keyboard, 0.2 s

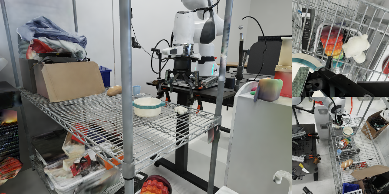R 158 201 827, 0 100 0, 89 0 -46, 84. Camera 293, 0 25 97, 100 0 0

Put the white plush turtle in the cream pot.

> f15 s1
